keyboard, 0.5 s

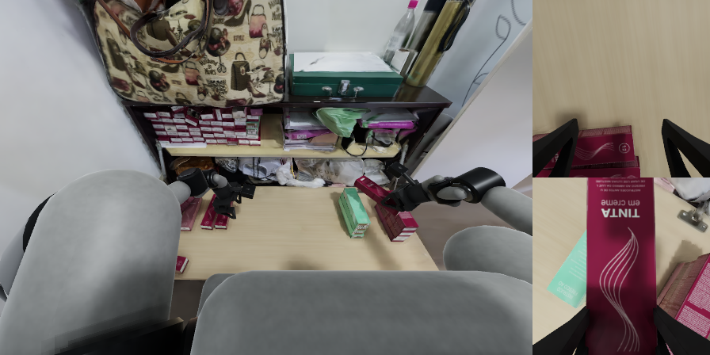R 425 520 392, -26 87 42, 85 0 53, 42. L -114 578 397, 31 95 -6, -17 -1 -98, 68. Base. Camera 718, 0 72 70, 100 0 0

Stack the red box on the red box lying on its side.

R> d19 f11 s8 k1 e15 l1 x6 L> z2
